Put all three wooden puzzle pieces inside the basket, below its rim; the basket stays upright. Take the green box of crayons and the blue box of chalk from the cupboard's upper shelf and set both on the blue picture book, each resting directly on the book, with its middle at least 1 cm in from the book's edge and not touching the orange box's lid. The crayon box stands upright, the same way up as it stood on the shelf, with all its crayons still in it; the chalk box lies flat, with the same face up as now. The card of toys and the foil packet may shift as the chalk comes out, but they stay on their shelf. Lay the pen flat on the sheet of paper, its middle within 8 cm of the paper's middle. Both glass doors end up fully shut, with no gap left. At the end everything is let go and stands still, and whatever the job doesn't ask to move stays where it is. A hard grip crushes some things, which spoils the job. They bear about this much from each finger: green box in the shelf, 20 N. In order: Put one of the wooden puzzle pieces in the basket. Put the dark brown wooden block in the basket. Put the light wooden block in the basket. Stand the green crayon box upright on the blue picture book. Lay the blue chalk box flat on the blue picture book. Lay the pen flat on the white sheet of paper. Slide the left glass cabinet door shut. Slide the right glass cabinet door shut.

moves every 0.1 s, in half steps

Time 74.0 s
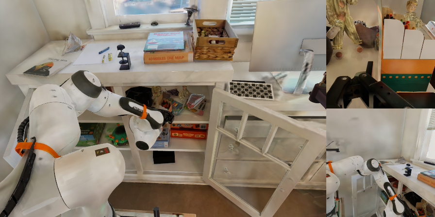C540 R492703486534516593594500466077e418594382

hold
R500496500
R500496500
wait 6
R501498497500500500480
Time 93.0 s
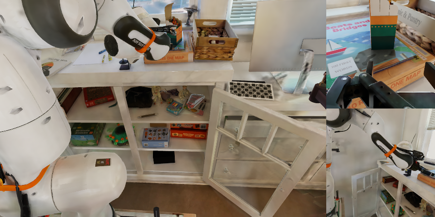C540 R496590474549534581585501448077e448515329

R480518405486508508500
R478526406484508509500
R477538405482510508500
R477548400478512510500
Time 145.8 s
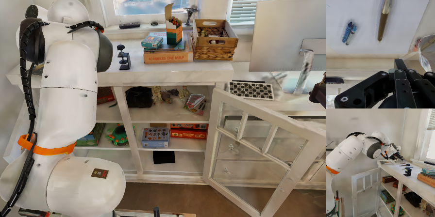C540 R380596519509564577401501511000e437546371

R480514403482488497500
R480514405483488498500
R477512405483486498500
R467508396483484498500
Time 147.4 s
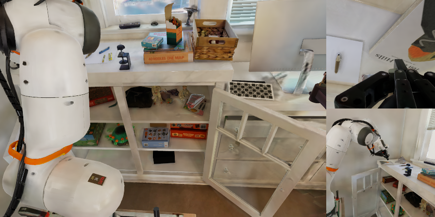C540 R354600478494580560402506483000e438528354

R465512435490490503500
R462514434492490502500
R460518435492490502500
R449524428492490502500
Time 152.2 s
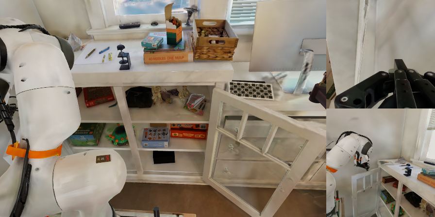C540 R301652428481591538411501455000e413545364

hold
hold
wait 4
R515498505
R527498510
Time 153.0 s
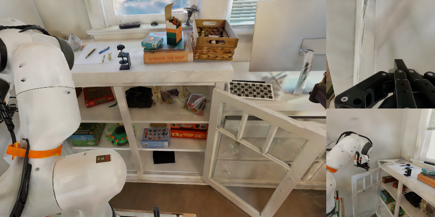C540 R301653429481591538411500455000e413546364

R539498512
R547496514
R562496510500502500500
R573496506501504497500
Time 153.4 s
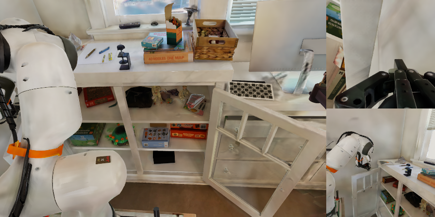C540 R305653432480590538410499456000e415545365

R584496505501506497500
R594496506502508496500
R608500514505510497500
R617502518505512497500
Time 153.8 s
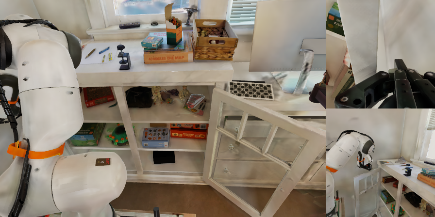C540 R312652436480589540409498459000e419542364

R624504527508514498500
R627506531510516497500
R607508521507514496500
R602508524508514498500
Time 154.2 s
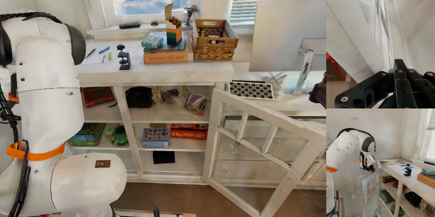C540 R324653442482587546407499464000e423539363

R596506530512514500500
R586498533513512502500e512472477
R582496542515512503500
R583496551520514502500
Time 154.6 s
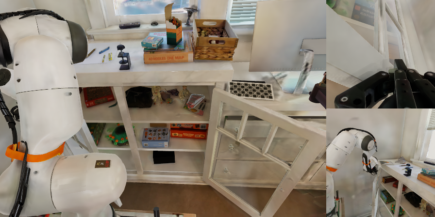C540 R336654451483583553404499470000e425538363

R577496553520516502500
R568498562523516503500
R558496572526516506500
R547492577527514507500
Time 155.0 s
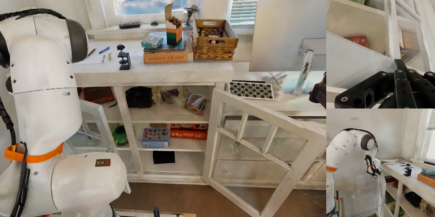C540 R345655460485575564403500477000e425538363

R537494580526514506500
R526498577525514504500
R518500571523512503500
R511502558520510502500
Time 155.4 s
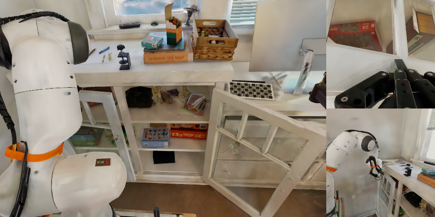C540 R350654469487567573402500482000e425540365

R505504544514508501500
R503504533509506499500
R501502530504504500500
R501502530
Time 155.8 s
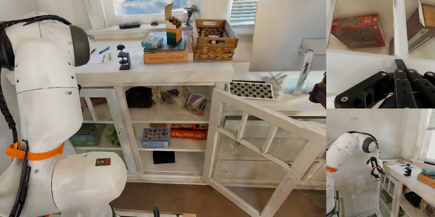C540 R351654474487564576401500484000e424543366

R503502529
R502504524
R501504522
R502504524
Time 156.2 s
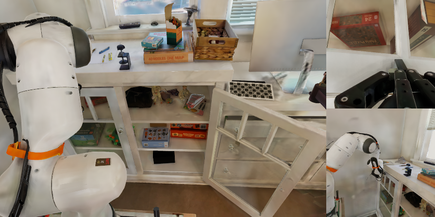C540 R351654476488563576401499485000e424544367

R503502526
R503502526
R503500526
R505500525
R505500525
R505498525
R505498525
R505498525
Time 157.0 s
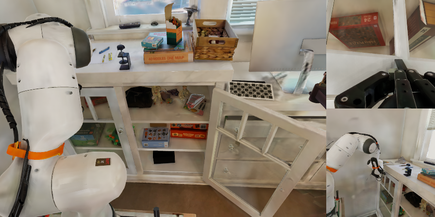C540 R350655476487564576401499484000e424544367

R505498525
R505498525
R505498525
R507498524
R507498524
R508496525
R507492496
R506486466
R507482436
R506482431
R537478425499506498500
R568476426495508496500
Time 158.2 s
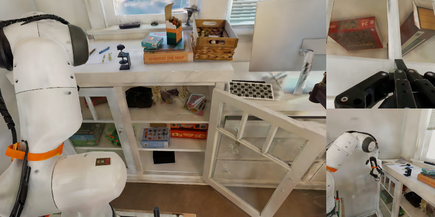C540 R350655470487564575401499484000e424541365

R596476426493510495500
R587478438494510497500
R596482442489510497500
R600484444487510498500
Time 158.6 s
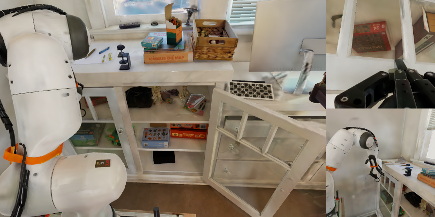C540 R360653465490566574401500487000e428535361

R611488445485510497500
R594490450486508499500
R595490449486508499500
R597490448485508497500
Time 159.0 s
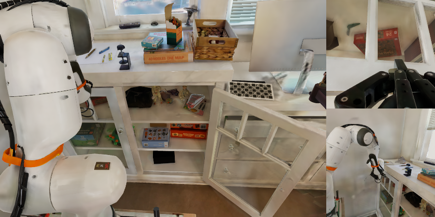C540 R372653463492571570400498491000e432531357

R605490446484508496500
R588490449486506496500
R590488448486506496500
R593488446486508496500
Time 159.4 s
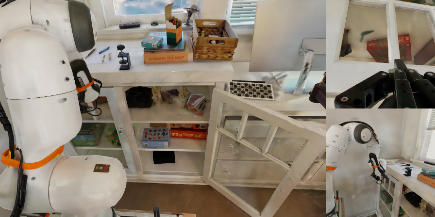C540 R385652460495575566400498494000e436528354

R602490445484508496500
R586490450486506496500
R588490449486506496500
R590490448485506497500
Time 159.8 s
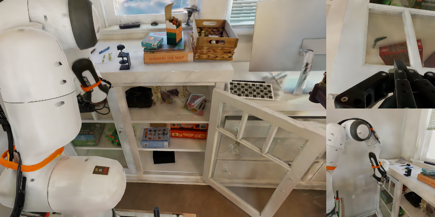C540 R397652458497578562400499497000e439526351

R599490447485508497500
R582490450487506498500
R585490451487506498500
R586490450485506497500
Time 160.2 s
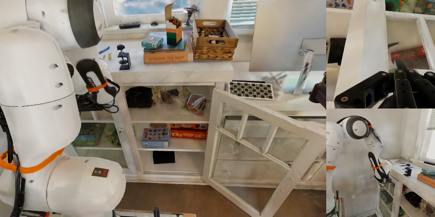C540 R410652455500582557400499501000e442524348

R594490447485506497500
R579492449487506498500
R581490448487506498500
R584490449487508498500
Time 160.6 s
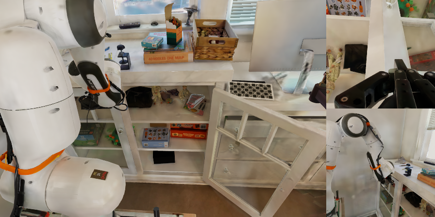C540 R422651453502585553400500504000e445522345

R593490448486510499500
R578492450488508500500
R579492449490510499500
R583492447491512501500
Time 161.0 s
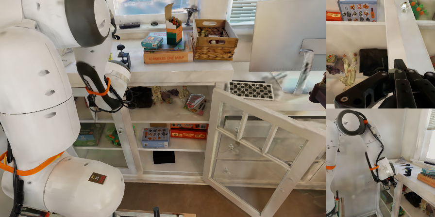C540 R434650452505587548400500510000e448520342

R590492448491514501500
R573492451491512501500
R571492452491512501500
R573492451491512501500
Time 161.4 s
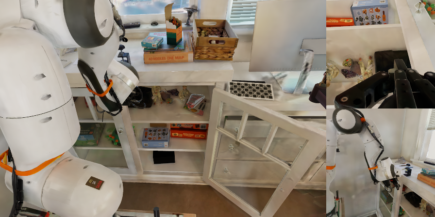C540 R447649450507589546401499517000e451519339

R582494450491514501500
R569496451491512501500
R571496452490514499500
R574496452488514500500
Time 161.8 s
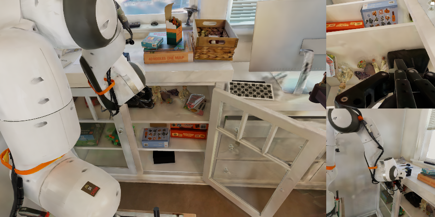C540 R459648449509589544403498524000e453518337

R585496451488516500500
R569498451487512498500
R570498450487512498500
R572498449486514499500
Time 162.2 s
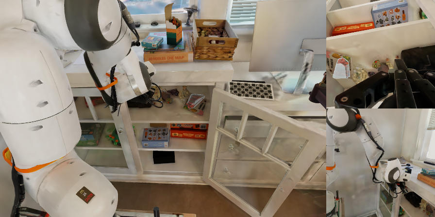C540 R472647448511590541405497531000e455518335

R582496450486516499500
R565496453487512498500
R568494458487512498500
R570492462486514499500
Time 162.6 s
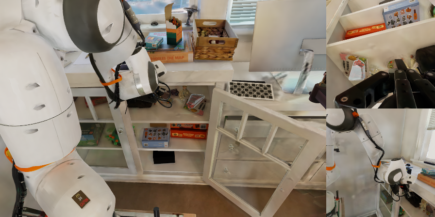C540 R484646445514591538408498538000e457518334

R581490464485516502500
R564490467487514501500
R565490469488512503500
R565492469488512503500
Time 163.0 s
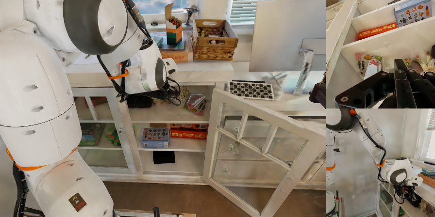C540 R496644443517592534411499545000e459518333

R575492470488512503500
R560494472489510504500
R562496475489510504500
R565496476490510506500
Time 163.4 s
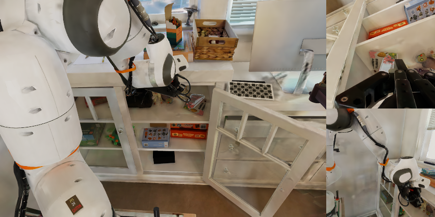C540 R508640442519593531414500551000e461518332

R575496477488512507500
R561502481490510506500
R563500482491510508500
R564500483491510508500
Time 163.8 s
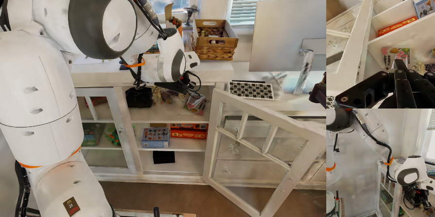C540 R520637440521594529417501556000e463518332

R575496482489510509500
R560500484491508508500
R561498485492510509500e518512515
R564500486492510509500e521514516
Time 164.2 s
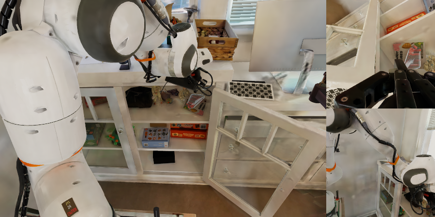C540 R532635439521594526421501561000e467520332

R571496487490510510500
R552500490492508509500
R556500493492508509500
R559502491492510509500
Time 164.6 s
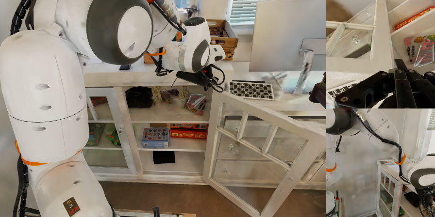C540 R544632438522595523425501566000e470522334

R570500489490510510500
R557504490492508509500
R561504490493508511500
R564506491494506510500
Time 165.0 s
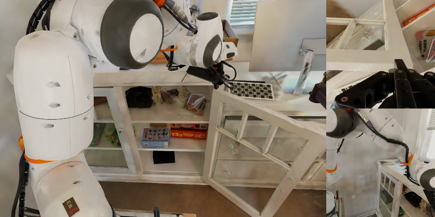C540 R556630437523595520429502570000e474524336

R575504489494506510500
R559506491494504510500
R560506493495504512500
R563506493495504512500
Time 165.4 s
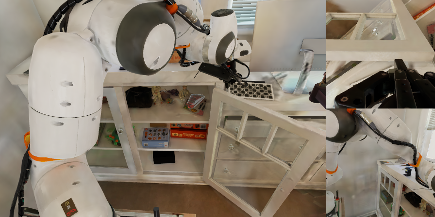C540 R568628436523596518431503573000e479528338

R574504492495504512500
R559508494497504511500
R563508493497504511500
R566510494497504511500
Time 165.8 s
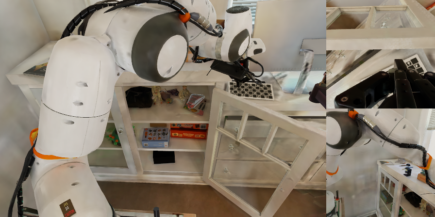C540 R580627434523596516434503575000e485533340

R575508493497504511500
R560508495498502513500
R562514496498504513500
R568518498498504513500e547564528
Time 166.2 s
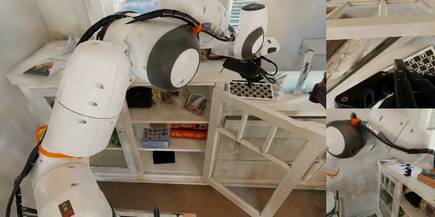C540 R591627433523596515436503577000e491539342

R577522497498506513500
R560520500499502510500
R545546506499500510500
R530572508499500510500
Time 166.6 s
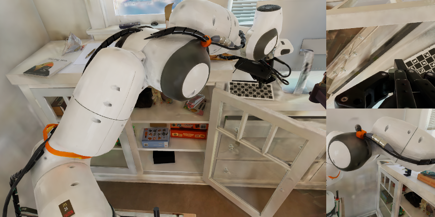C540 R602629431522596514439503579000e496547345

R523588508499500510500
R516576504501498509500
R507570505501498509500
R501558506501498506500
